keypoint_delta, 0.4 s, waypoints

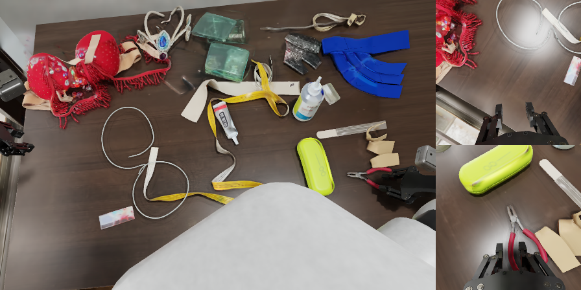R 413 829 227, -64 72 27, 39 0 92, 23. L -410 673 276, 25 94 22, 67 -1 -74, 35. Camera 874, 0 93 37, 100 0 0

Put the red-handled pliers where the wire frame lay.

R496530500499500498505501506 L500500500503500497497500503
